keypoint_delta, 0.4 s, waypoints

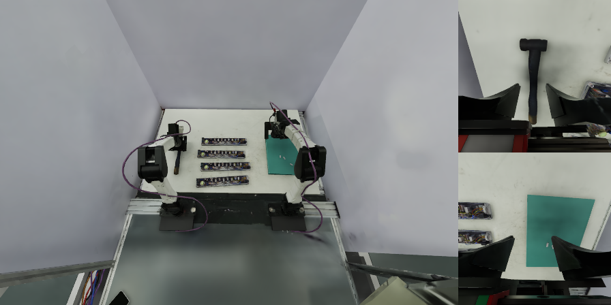R 277 835 601, -1 86 52, 100 1 1, 84. L -353 919 566, -18 87 46, 98 17 6, 60. Camera 967, -1 86 50, 100 1 0

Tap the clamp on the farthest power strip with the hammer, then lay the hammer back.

R500504501495501496504501496 L499497500506501502497500502
